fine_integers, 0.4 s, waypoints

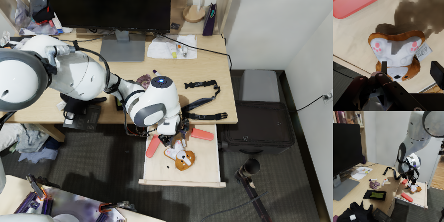R 438 -297 39, -20 -24 -95, 79 -62 -1, 65. Camera 136 -326 928, 43 11 -89, 25 -97 0
43761,-29689,3884,26771,13054,-4374,6467

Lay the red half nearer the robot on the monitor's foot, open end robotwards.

45960,-24696,4576,29981,5909,-4558,6560
